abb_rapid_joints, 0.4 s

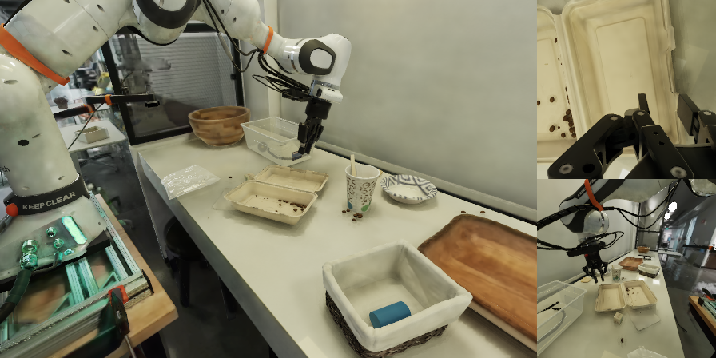R joints -2 54 -16 -66 14 99 60, 659 -130 110, -32 11 -94, 93 21 -29, 35. Camera 34 -681 430, 57 68 -45, 75 -66 -5
MoveAbsJ [-2.1,54.0,-15.8,-65.7,14.0,99.0,59.7], vmax, fine, tool0;
g_MoveTo 34.6;

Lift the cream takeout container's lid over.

MoveAbsJ [0.8,58.5,-16.3,-60.0,9.4,95.5,58.4], vmax, fine, tool0;
g_MoveTo 33.9;
